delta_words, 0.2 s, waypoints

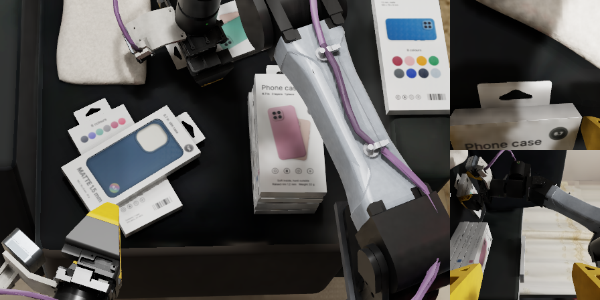R -32 1007 322, 29 1 96, -1 -100 2, 67. L 66 1211 667, -3 100 7, -43 -7 90, 92. Camera 1229, 9 92 38, 100 -10 0

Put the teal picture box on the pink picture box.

R down 1 tipaway 0 open 1 L right 13 down 1 away 6 tipaway 0 open 1
